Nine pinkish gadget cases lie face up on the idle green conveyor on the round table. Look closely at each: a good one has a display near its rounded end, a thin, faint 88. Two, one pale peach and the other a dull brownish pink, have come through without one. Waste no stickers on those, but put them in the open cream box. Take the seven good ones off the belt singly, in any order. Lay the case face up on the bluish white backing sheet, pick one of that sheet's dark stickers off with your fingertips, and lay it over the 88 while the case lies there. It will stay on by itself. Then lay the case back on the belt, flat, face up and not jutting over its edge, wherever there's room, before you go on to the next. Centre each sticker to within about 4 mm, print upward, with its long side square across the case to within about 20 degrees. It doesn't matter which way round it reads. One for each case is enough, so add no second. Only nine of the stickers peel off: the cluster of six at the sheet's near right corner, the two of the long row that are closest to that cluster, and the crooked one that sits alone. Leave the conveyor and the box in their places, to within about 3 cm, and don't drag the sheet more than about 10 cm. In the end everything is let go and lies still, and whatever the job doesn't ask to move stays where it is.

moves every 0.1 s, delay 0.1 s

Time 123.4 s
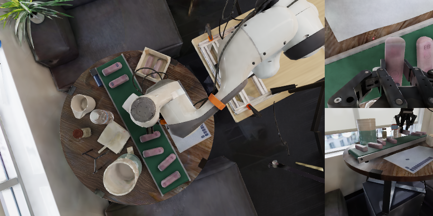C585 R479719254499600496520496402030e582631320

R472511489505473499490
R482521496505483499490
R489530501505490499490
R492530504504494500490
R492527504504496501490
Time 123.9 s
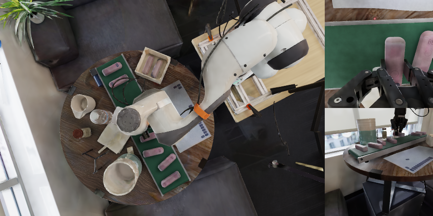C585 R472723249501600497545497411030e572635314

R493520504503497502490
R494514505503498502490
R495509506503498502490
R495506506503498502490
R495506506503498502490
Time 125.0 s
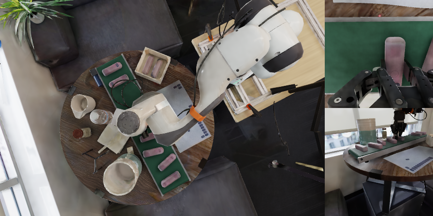C585 R470730250500600500547500412030e570636313

hold
hold
R500499500500500500515
R500499500500500500515
R500499500500500500515
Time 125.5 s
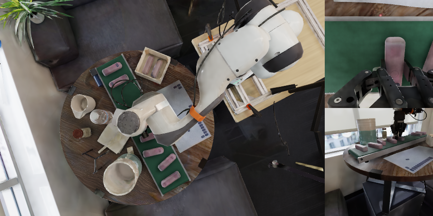C585 R470731250500600500548500412033e570636313

R500499500500500500509
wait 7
R500493500
R500487500
R501476500
R503467501
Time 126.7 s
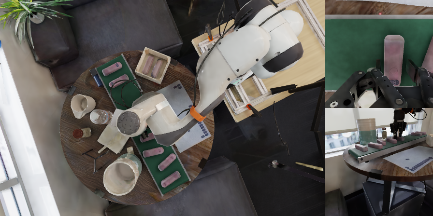C585 R470729250499600500548500412045e570636313

R511470493501504498500
R518478485501507498500
R528489471501512497500
R535497461501515497500
R533500464502514497500
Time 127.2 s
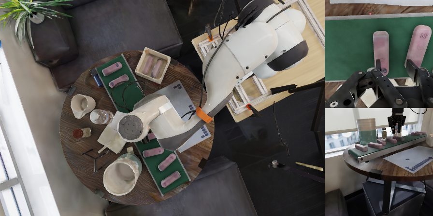C585 R473720244498600499543499410045e572635313

R527500471502512497500
R517501486502509498500
R508501496502506498500
R504501502502505498500
R503501503502504498500
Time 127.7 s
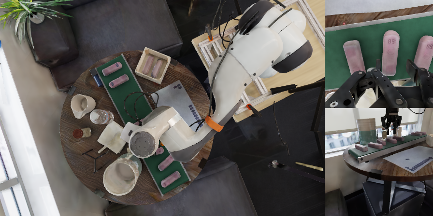C585 R480720234499600498535499406045e573635311

R503501503502503498500
R503501503502503498500
R502500502502502498500
hold
hold
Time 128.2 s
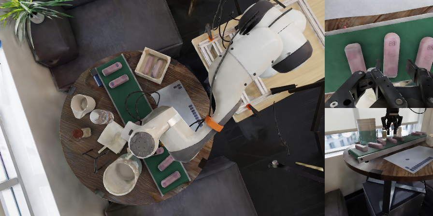C585 R481720235500600500532500405045e573635311

hold
R500502498
R500502499
hold
hold
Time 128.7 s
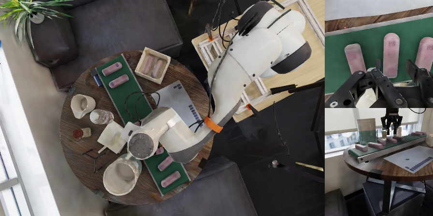C585 R481720235501600500532500405045e573635311

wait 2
R501503500
R501507499500501500500
R501519499
R501530500
R500532500
R499529499
R499519499
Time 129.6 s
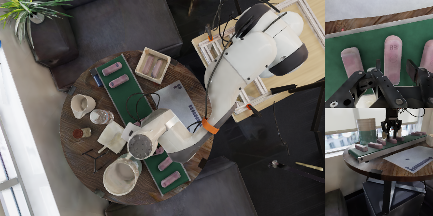C585 R481727235503600502531501405045e571636310

R499510499498500503500
R500504499498500503500
R500502500498500503500
R501502500498501502500
R500502500498501502500
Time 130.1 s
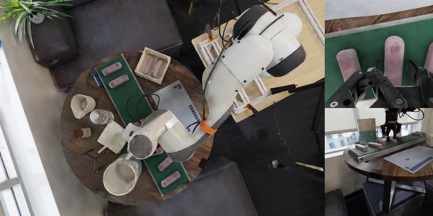C585 R481730235502600502531501405045e570637309

R501501501
R502500502
R503499502
R502498502
R501498501
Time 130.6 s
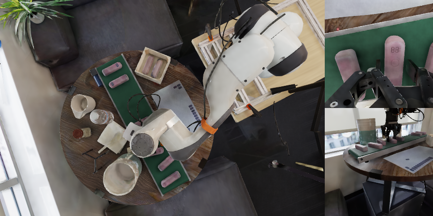C585 R481731235501600501531500405045e571636309

hold
hold
hold
hold
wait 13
R500499498500500500460
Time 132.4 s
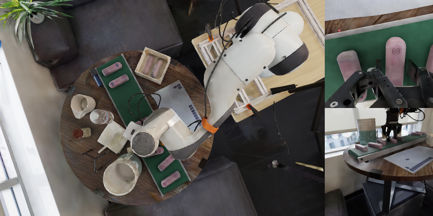C585 R481731235500600501531500405045e572636310

R500499498500500500460
R500500499500500500460
R501500499500500500467
R501500499500500500471
R501500499500500500471
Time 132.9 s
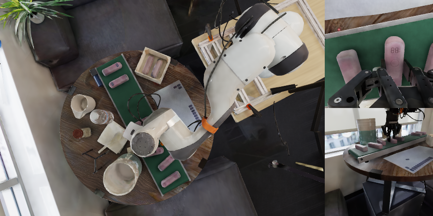C585 R481731235500600500531500405030e571636310

R501500499500500500471
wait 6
R500494500
R500488500
R501475502
R503464504500502499490
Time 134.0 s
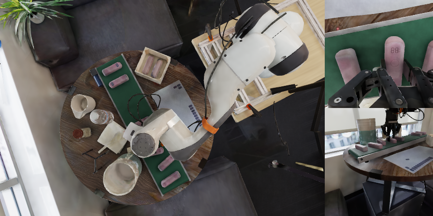C585 R481729234500600500531500405030e572636310

R510465516501511499490
R517469528501519499490
R528480548501534499490
R538489564501546499490
R547496578500556499490
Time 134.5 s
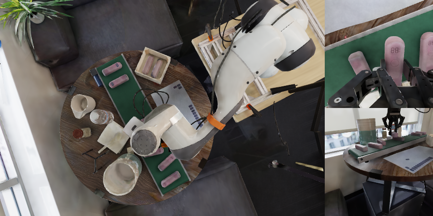C585 R483720239500600500508500400030e577634314

R554498586500561499490
R556504587499563500490
R557509585499563501490
R551524573499555502490
R544537562499547503490
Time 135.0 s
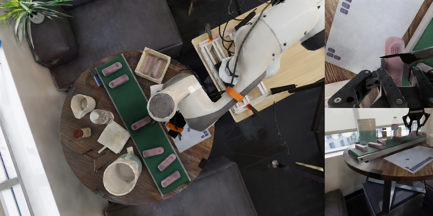C585 R497720266502600502435503424030e595629327

R532548543498532503490
R523553528498520502490
R515545516498511502490
R509535509499506501490
R506521505499503501490
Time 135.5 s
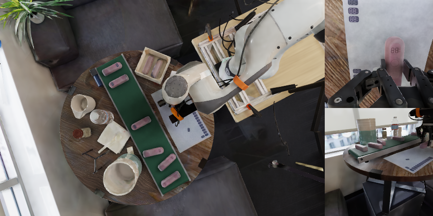C585 R506735279501600501413502450030e605629333

R503512503
R502506502
R502503502
R502502502
R502502502
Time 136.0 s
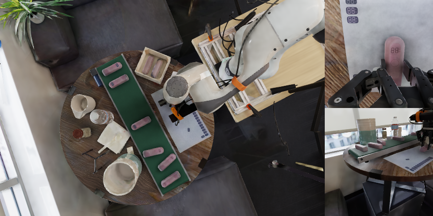C585 R507740280501600501412501452030e604629332

R502502502
R502501502
R502499502
R502498501
R502498501
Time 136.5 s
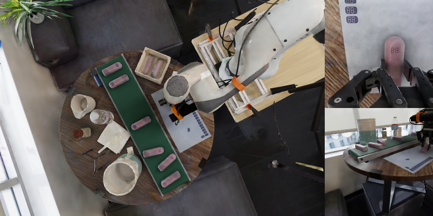C585 R507741280501600500412501453030e605629332

hold
hold
hold
hold
hold
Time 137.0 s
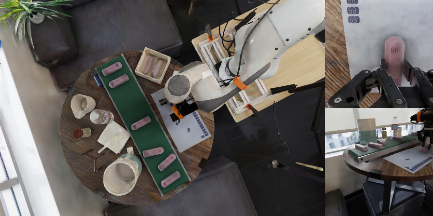C585 R508740280500600500412500453030e606629333

hold
R500501500500499500515
R500501500500499500515
R499501500500499500515
R499500500500500500509
hold
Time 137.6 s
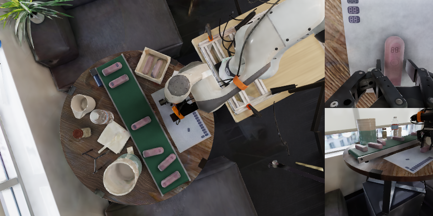C585 R508740280500600500412500452044e606629333

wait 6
R500495500
R500490500
R500478500
R500468500
R507469507
R513474513
